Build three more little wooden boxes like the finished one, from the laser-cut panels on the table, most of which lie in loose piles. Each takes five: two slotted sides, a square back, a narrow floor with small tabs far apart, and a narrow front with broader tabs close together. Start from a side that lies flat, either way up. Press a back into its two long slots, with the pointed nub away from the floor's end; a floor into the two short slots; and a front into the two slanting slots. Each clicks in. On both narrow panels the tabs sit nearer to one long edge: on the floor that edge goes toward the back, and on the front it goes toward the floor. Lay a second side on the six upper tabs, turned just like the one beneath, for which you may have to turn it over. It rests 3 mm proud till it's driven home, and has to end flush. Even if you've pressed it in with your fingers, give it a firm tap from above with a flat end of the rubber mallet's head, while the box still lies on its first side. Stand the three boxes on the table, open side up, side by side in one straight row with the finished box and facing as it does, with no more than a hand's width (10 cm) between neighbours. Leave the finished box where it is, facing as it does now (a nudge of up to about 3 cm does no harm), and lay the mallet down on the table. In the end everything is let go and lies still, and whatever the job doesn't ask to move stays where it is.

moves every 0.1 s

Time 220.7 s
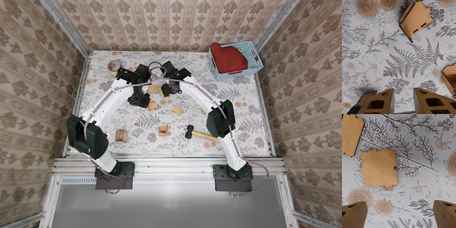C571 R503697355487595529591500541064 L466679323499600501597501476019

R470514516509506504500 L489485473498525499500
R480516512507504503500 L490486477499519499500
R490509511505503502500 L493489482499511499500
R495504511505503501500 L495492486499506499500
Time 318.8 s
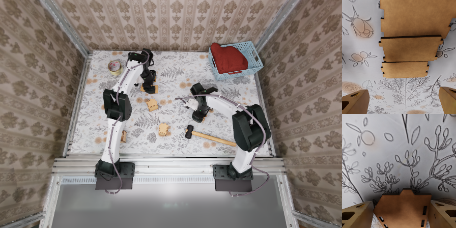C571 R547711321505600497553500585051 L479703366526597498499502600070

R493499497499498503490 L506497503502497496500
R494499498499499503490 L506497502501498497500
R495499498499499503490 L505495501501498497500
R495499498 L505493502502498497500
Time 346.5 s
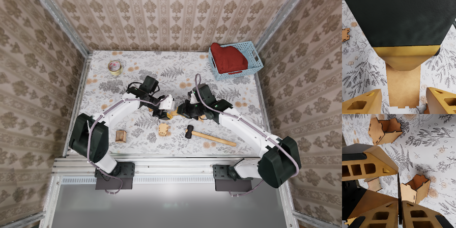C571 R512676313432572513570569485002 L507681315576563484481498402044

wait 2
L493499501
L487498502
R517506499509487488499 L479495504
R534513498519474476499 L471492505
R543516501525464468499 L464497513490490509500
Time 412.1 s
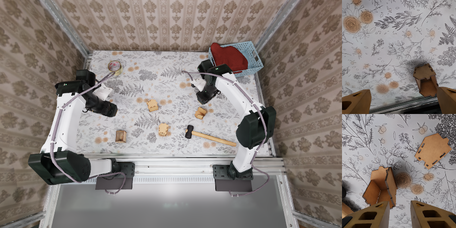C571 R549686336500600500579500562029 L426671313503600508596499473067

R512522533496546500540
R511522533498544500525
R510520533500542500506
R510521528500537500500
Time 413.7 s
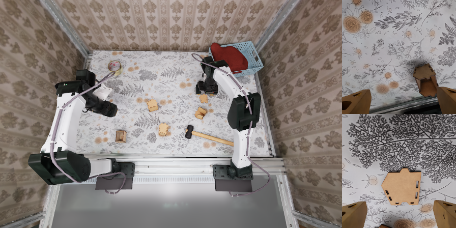C571 R555702352500600499600500497064 L426671313503600508596499473067

R499502499
hold
hold
hold
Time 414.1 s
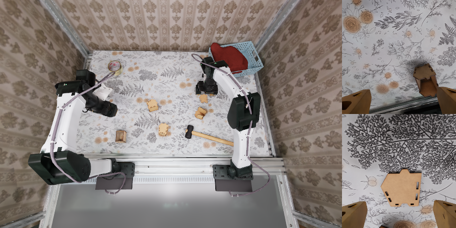C571 R555702352500600498600500497064 L426671313503600508596499473067

hold
hold
R498500499500512500516
R498500499500524500516
R498501499500536500508
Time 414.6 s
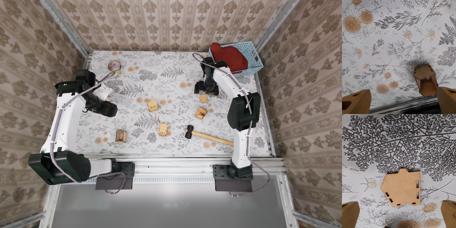C571 R555702352500600498599499488079 L426671313503600508596499473067

R497501499501543500500
R497502499501548500500
R497501499501550500500
R496499500502551500500
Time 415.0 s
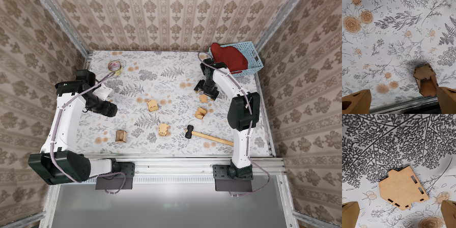C571 R555704351501600497582498442079 L426671313503600508596499473067

R496498500502551500500
R495498499502551500500
R494497499503550500500
R494497499503547500500
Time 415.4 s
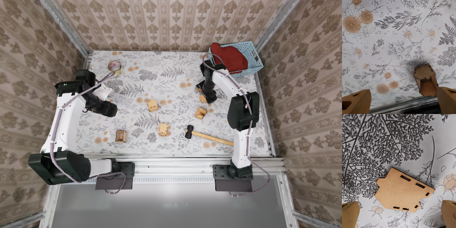C571 R555707350501600497550497413079 L426671313503600508596499473067

R494496499503544500500
R494493501504538500500
R495493501504533500500
R495492500503524500500
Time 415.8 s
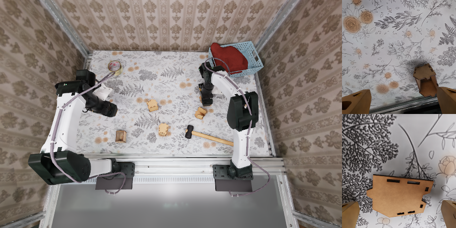C571 R554709349501600497509496400079 L426671313503600508596499473067

R496492500503518500500
R496492501503511500500
R497494500503506500500
R497494501503503500500
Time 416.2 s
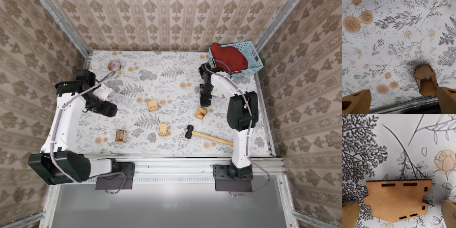C571 R554711349501600497497497400079 L426671313503600508596499473067

R496494501
R497494501
R497494500
R497495500
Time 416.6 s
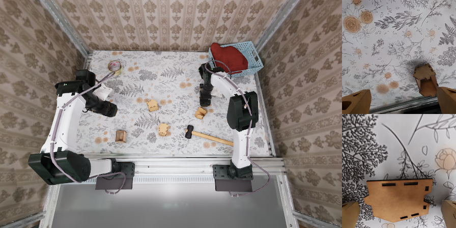C571 R554711349501600498496498400079 L426671313503600508596499473067

R497496500
R497496500
R497497500
R497497499
R498498499
R498498499
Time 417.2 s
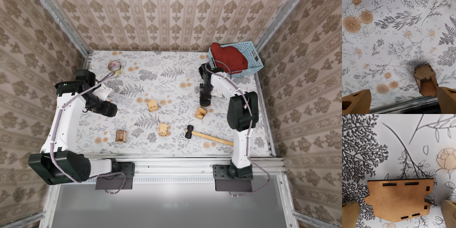C571 R553711350501600498495498400079 L426671313503600508596499473067

R498499499
R497499499
R498500499
R498501499
R498502498
R498502498
R498502498
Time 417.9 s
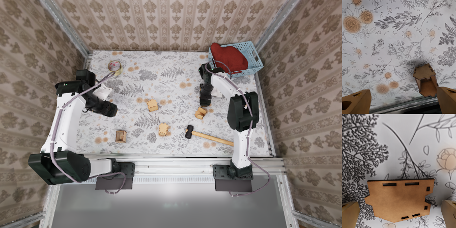C571 R553711350500600499495499400079 L426671313503600508596499473067

R498502498
R498502498
R498502498
R498502498
R498502498
R498502498
R498502498500499499465
R498502498500499499465
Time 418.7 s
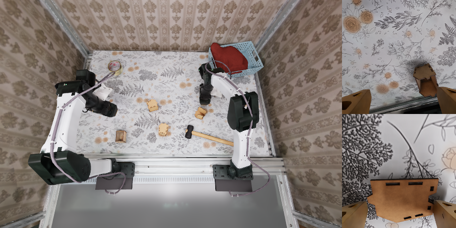C571 R553711350500600500495500400061 L426671313503600508596499473067

R499501495498499499482
R499501495498499499486
R499501495498499499486
R499501495498499499486
R499501495
R499501495
R498501495
R499501495
R499501495
R499501495
R499501495
R499501495
R499501495498499499514
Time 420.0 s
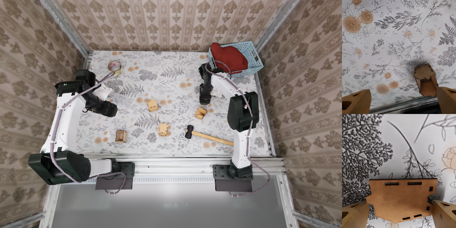C571 R553711350500600501495501400061 L426671313503600508596499473067

R499501495498499499505
R499501495
R501501496
R503501497
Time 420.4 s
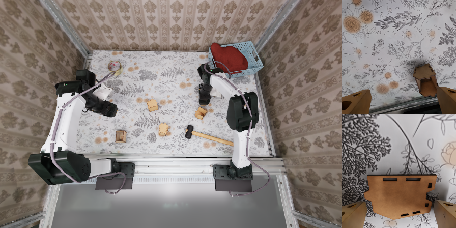C571 R552711350500600500496500400065 L426671313503600508596500473067

R503501497
R503501497
R503501497
R502501497
R503491499
R503480502
R502470503
R500463507
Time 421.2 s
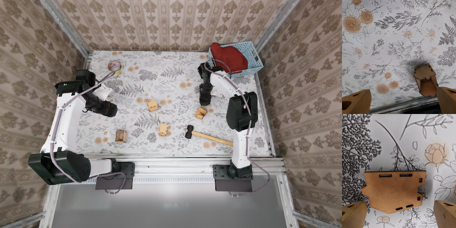C571 R553709348502600495496495400065 L426671313503600508596500473067

R500463507504500501500
R500463508505500502500
R499468510506500502500
R498474511507500503500
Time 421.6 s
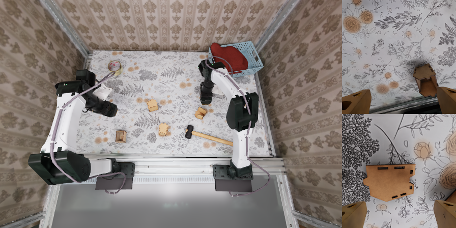C571 R553703347503600492496492400065 L426671313503600508596500473067

R498479511507500503500
R497480513508500503500
R497480514509499503500
R496480515509499503500
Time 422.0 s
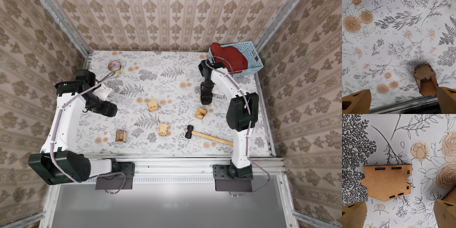C571 R553703346503600491496491400065 L426671313503600508596500473067

R496481514509500503500
R496482513508500503500
R497486510507500503500
R498491508505500502500
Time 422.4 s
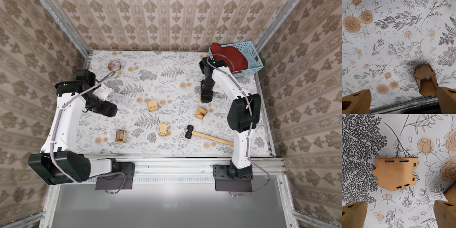C571 R553698349502600496497496400065 L426671313503600508596500473067

R498497505503500501500
R499502503
R500503502
R500503501
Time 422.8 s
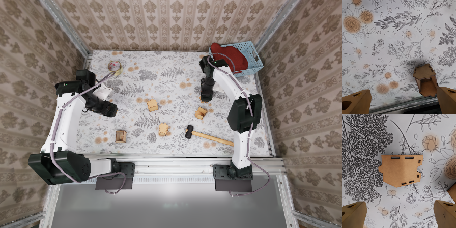C571 R552697350501600499497499400065 L426671313503600508596500473067

R500502500
R500502499
R500502499
R500502499
R500502499
R500502499
R501502499
R500502499
R500502499
R500502499
R500502499
R501513500500501501515
R501521501501502502515
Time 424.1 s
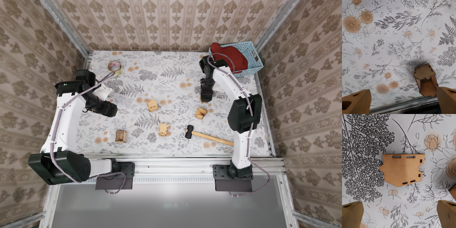C571 R552698350500600499497499400071 L426671313503600508596500473067

R502523500501502502508
R503522499
R502518501
R501516500
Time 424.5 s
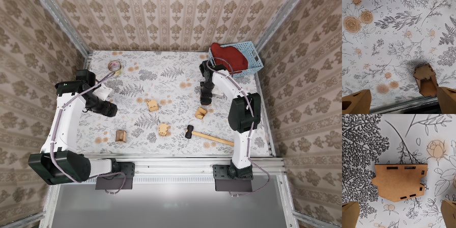C571 R553705349499600499496499400079 L426671313503600508596500473067

R501513500
R502512499
R502510498
R502508498
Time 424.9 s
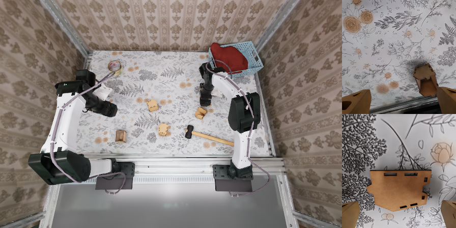C571 R553709349499600500496500400079 L426671313503600508596500473067

R501505499
R502504499
R502505498
R502505497
